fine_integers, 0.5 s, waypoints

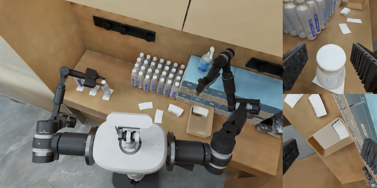R 424 -418 359, -4 1 -100, 67 -74 -3, 80. L 536 279 205, 5 -87 -50, -100 -6 0, 54. Camera -155 -48 1346, 47 2 -88, 7 -100 1
42403,-41757,35918,-29090,-11243,597,8000,53610,27857,20510,16377,-15400,9454,5435

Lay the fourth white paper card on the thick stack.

42291,-41944,35830,-29090,-11247,604,8000,53620,29137,23463,16438,-15389,9399,5322
